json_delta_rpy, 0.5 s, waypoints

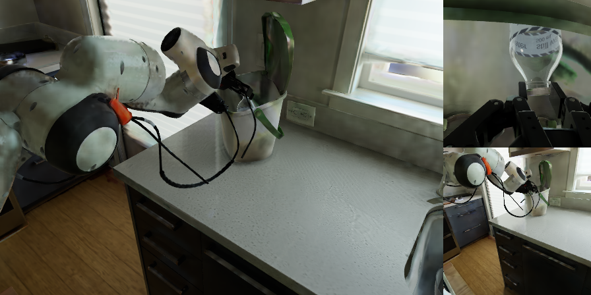R 884 99 202, 75 -13 -64, 17 99 0, 27. Camera 95 -484 638, 63 55 -55, 66 -75 0

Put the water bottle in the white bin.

{"arm": {"position": {"x": 0.0, "y": -0.4, "z": 2.1}, "grip": 0.64}}
